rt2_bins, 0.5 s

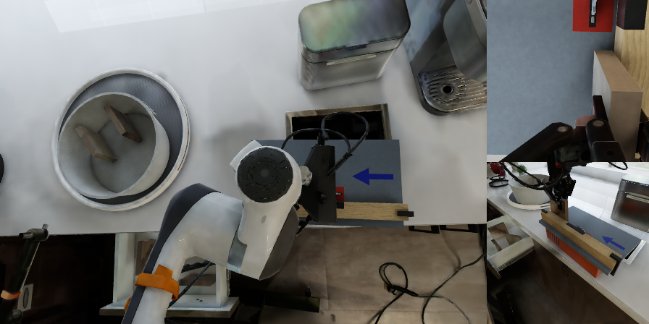R 511 -144 172, 1 -2 -100, -100 -5 -1, 17. Camera 456 -173 881, 17 17 -97, 9 -98 -16

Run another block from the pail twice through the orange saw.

0 128 128 125 130 127 128 140
